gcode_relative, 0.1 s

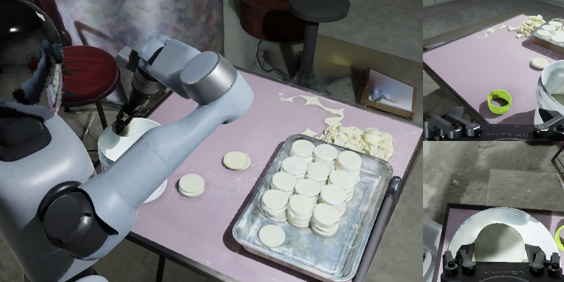R 332 214 230, -18 39 -90, 90 43 1, 71. L 302 441 248, 75 -33 -57, -40 -92 0, 103. Camera -224 -858 1243, 46 58 -67, 78 -63 0

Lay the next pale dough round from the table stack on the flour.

T1 G91 G1 X3.4 Y1.5 Z-36.2 A0.0 B0.0 C0.0 S69.2
